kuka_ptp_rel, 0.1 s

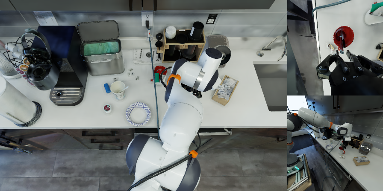R joints -25 29 -1 -84 1 113 59, 626 -309 143, -3 1 -100, 100 6 -3, 39. Camera 143 -49 1061, 45 2 -89, 3 -100 0

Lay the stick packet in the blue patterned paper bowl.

PTP_REL {A1 0.00, A2 0.03, A3 -0.03, A4 0.14, A5 0.08, A6 -0.20, A7 0.04}
GRIP(39.7)
